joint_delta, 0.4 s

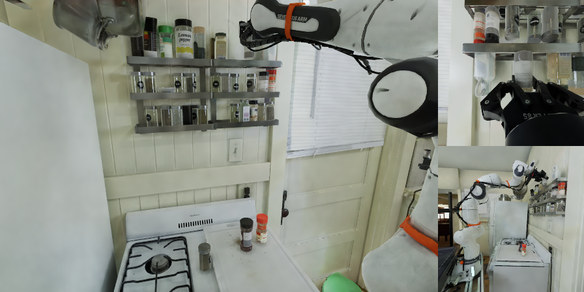R joints -35 -3 22 -71 -13 136 13, 647 -165 853, 86 -37 -36, 40 92 -1, 43. Camera -3 498 638, 77 -60 -23, -62 -79 0

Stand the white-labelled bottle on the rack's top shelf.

R528621531658437472509460
